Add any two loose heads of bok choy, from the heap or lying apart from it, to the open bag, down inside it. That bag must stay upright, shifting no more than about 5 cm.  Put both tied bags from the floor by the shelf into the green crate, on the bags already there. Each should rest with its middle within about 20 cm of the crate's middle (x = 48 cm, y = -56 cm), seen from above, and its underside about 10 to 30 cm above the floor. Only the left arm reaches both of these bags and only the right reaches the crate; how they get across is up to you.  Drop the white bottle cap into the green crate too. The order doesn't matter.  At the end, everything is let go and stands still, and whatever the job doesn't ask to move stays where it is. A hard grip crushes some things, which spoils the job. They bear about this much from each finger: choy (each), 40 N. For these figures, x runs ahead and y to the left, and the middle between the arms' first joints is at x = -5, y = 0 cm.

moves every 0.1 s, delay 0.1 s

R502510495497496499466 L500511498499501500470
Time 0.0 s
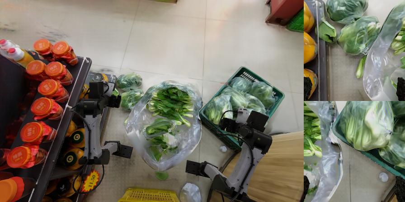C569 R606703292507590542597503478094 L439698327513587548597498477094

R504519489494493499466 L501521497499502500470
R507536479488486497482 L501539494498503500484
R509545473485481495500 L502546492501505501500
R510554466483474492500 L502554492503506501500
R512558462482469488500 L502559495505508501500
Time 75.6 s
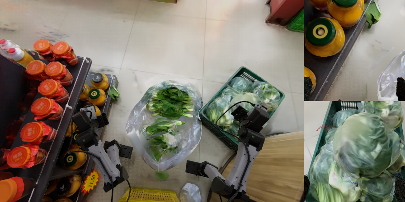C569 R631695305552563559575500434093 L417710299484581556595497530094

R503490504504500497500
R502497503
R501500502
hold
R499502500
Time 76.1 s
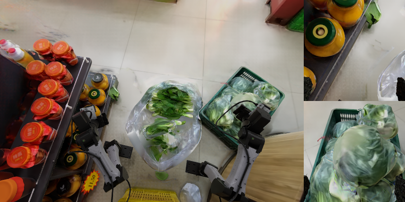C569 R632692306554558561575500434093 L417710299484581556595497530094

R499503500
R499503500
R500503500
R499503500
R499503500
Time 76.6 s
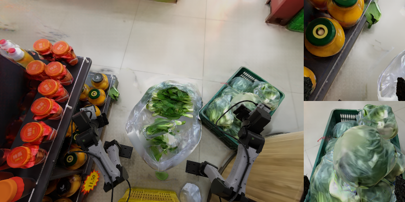C569 R632692306554558561575500434093 L417710299484581556595497530094

R499503500
R500502500
R499502500
hold
hold
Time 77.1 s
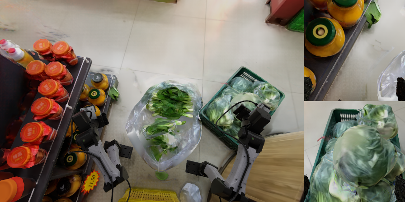C569 R632693306554558561575500434093 L417710299484581556595497530094

hold
hold
hold
hold
hold
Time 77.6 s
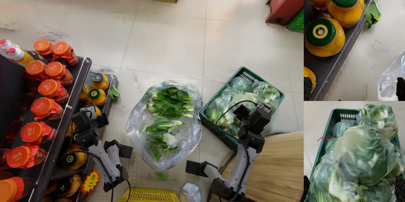C569 R632693306554558561575500434093 L417710299484581556595497530094

done
